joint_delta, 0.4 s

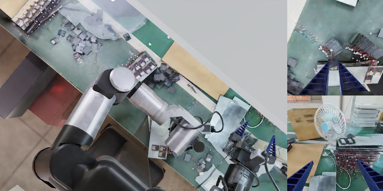R joints 10 -20 5 -136 -9 41 -81, 442 -221 240, 96 14 -25, 15 -99 2, 103. L joints -67 26 -73 -102 57 85 52, 273 -16 69, 7 -8 -99, -80 -60 -1, 22. Camera 264 170 1228, 1 0 -100, 64 -77 0

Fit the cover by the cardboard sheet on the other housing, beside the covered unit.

L519452478482466521453489
